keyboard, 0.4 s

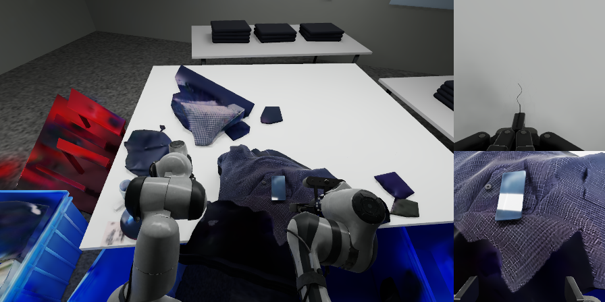R 306 701 382, 1 89 46, 100 3 -8, 89. L -216 1046 706, -1 100 -1, 75 1 67, 0. Camera 1096, 2 72 69, 100 -2 0

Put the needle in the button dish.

L> a27 r2 s39 x1
